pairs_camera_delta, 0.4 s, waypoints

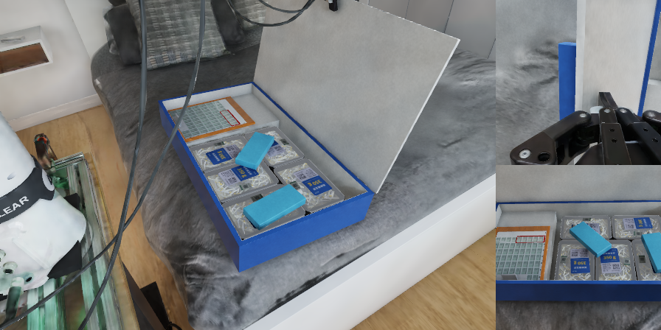R 216 -404 818, 31 59 75, -83 54 -8, 0. Camera 682, -11 -75 -65

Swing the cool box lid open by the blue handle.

position x=+0 y=-1 z=+1 rotation rx=+0.7 ry=-0.6 rz=+0.1
